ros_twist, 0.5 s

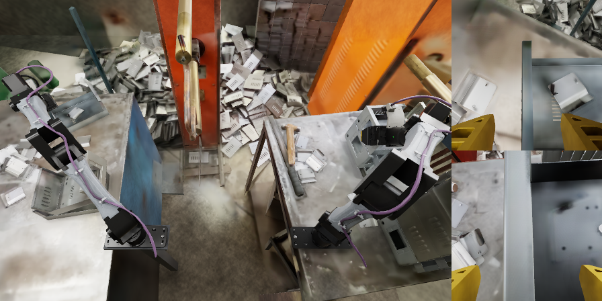R 306 -502 187, 59 8 -80, 7 -100 -4, 71. L 489 754 106, 55 41 -73, 60 -80 1, 45. Camera -199 22 899, 52 -1 -85, 0 -100 1

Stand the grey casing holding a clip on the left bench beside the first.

right_twist: {linear: {x: 0.000, y: 0.000, z: 0.000}, angular: {x: 0.01, y: 0.00, z: 0.01}}
right_gripper: {position: 0.072}
left_twist: {linear: {x: 0.000, y: 0.000, z: 0.000}, angular: {x: 0.00, y: 0.00, z: 0.00}}
left_gripper: {position: 0.046}
